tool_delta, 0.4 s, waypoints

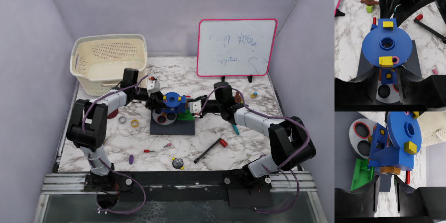R 110 811 495, -86 44 26, -11 -65 75, 28. L -5 798 501, 97 25 -3, -2 -1 -100, 34. Camera 940, 1 87 49, 100 -1 0

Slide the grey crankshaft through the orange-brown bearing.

R507503501499503497501 L501499502500500501518
